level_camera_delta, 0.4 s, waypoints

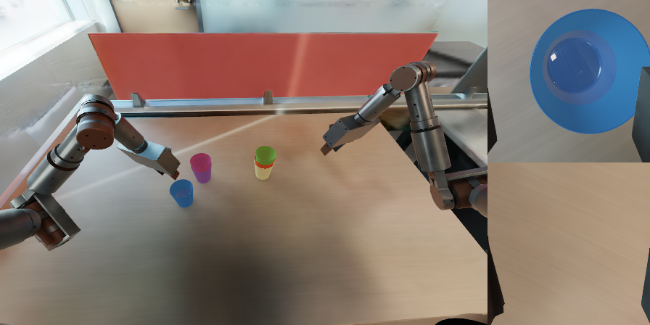R 303 486 514, -23 95 18, 87 12 48, 43. L -228 516 426, 22 95 20, 89 -11 -45, 44. Base. Head 0 47. Camera 678, 1 74 67, 100 -2 0

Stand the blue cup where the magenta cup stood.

R500500500500500500501 L497567511499498500499 B500500500
